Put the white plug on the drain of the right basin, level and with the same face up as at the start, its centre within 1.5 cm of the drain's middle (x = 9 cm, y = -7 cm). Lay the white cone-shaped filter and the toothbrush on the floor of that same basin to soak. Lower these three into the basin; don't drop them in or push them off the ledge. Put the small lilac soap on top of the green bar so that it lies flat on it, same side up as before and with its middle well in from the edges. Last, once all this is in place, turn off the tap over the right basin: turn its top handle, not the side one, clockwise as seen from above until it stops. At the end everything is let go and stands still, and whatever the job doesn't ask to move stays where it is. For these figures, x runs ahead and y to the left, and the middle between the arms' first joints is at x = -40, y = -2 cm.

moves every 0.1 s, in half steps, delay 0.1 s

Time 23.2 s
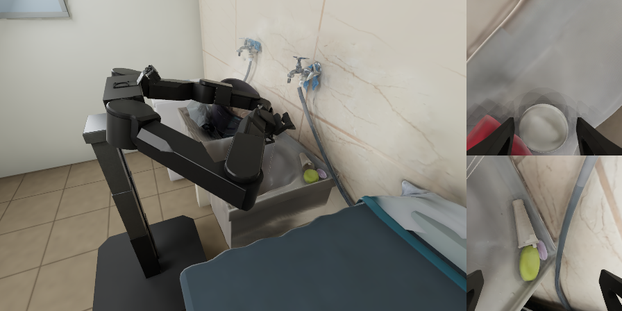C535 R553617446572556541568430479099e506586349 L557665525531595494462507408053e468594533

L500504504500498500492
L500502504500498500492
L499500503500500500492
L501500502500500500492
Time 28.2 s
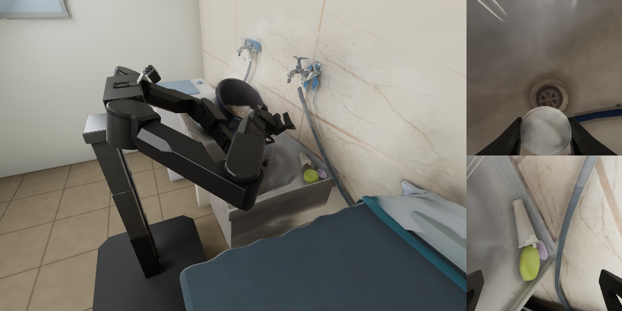C535 R553617446572556541568430479099e506586349 L526701475532595502485507401040e467617522

hold
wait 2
L504524500
L507550501
L506568509
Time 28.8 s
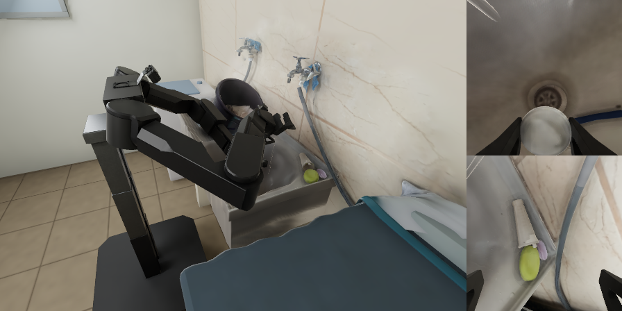C535 R553617446572556541568430479099e506586349 L527703474532595501484506402040e467618520

L506570515
L510552520
L507536519
L506522515
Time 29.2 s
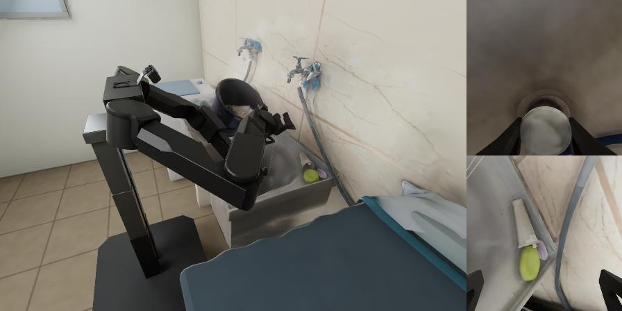C535 R553617446572556541568430479099e506586349 L527715474531595501484506402040e466624514

L502518510
L502512506
L500510504
L501506504
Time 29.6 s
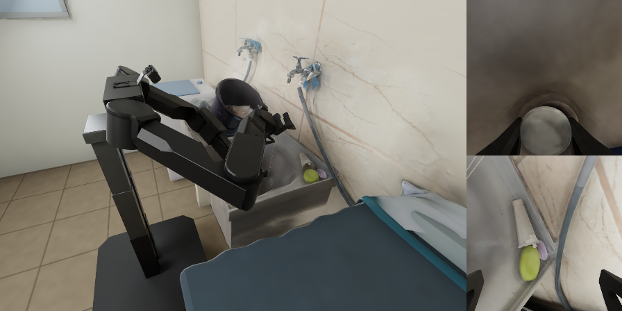C535 R553617446572556541568430479099e506586349 L528718475531595502484507401040e466625513

L501506504
L501504504500500500515
L500502504500500500515
L500502504500500500510
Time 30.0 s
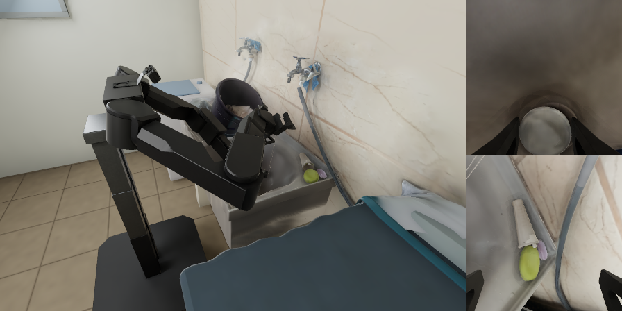C535 R553617446572556541568430479099e506586349 L528718475531595501484507401048e466626512

L500502504
L500502506
L500502506
L499496507
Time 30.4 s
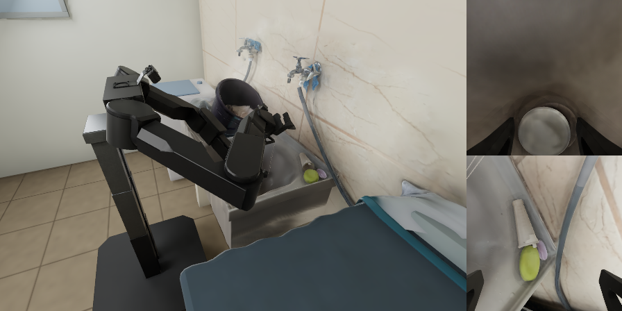C535 R553617446572556541568430479099e506586349 L528718475531595501484506401053e466626512

L495492504
L494480502
L493470503
L491458510
L497444514
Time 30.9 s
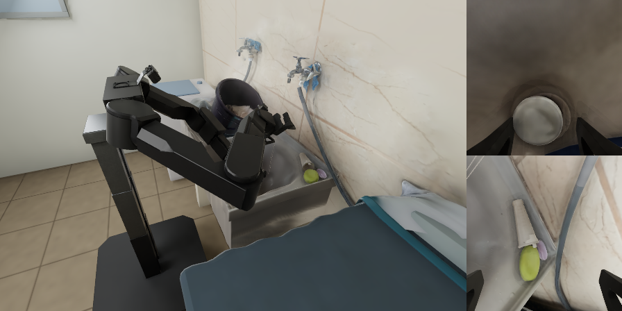C535 R553617446572556541568430479099e506586349 L525716474531595501485506401053e465625514

L502458510
L506476504
L504490505
L506490509
